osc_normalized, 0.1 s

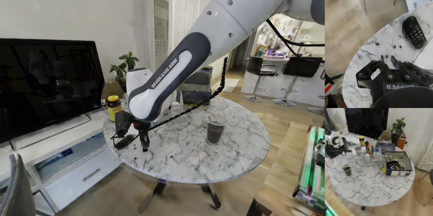R 546 422 24, 0 0 -100, 93 -38 0, 33. Camera 158 645 442, 68 -58 -45, -65 -76 0

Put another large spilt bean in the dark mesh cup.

[0.000, 0.004, -0.013, 0.000, 0.000, 0.000, 0.26]
